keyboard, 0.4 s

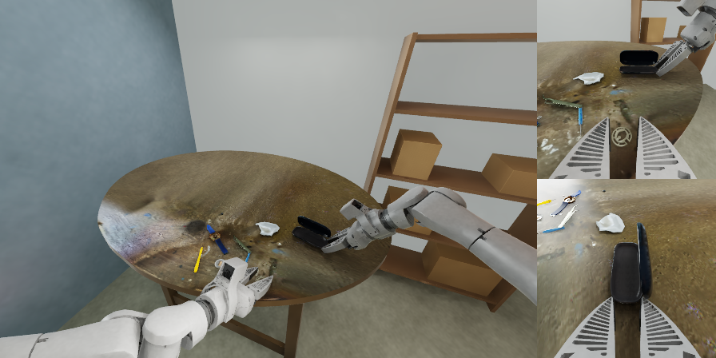R 222 591 555, -49 80 35, 59 0 81, 41. L -13 579 420, 47 50 73, 84 -1 -54, 45. Base. Camera 609, 1 50 87, 100 -1 0

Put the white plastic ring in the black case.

R> x6 L> a4 f4 s2 z2
